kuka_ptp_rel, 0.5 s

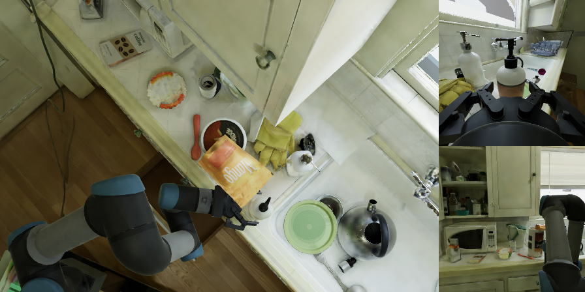R joints -225 -39 117 -241 -117 8, 476 -446 82, 29 -92 -26, -96 -29 0, 85. Camera 367 -368 1535, 16 7 -98, 41 -91 0

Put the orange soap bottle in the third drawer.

PTP_REL {A1 -0.54, A2 0.53, A3 -1.13, A4 0.53, A5 0.51, A6 -0.11}
GRIP(81.0)
